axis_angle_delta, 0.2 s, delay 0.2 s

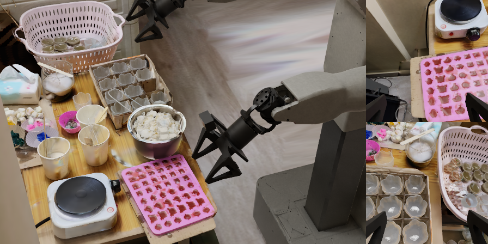R 609 -297 182, 81 -9 -58, 1 -99 16, 90. L 599 278 166, 78 7 -62, -2 -99 -14, 89. Base. Head -9 58. Camera 942 1162 1173, -23 -70 -68, -95 32 0

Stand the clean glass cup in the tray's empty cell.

right position: 0.0 0.0 0.0; rotation: 0.01 -0.99 0.16 0.1; gripper: 8.9
base: 1.9 0.4 0.0
